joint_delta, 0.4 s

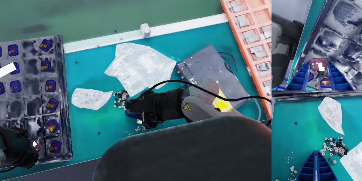R joints -6 -29 33 -107 125 -57 37, 256 4 19, 13 70 -70, 98 -17 1, 3. L joints -65 96 -98 -133 -114 -50 93, 205 318 89, 0 0 -100, 90 44 0, 39. Camera 129 8 880, 23 -5 -97, -21 -98 0

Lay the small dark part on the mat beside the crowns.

R502501502507498505494497 L508487497511489506494461
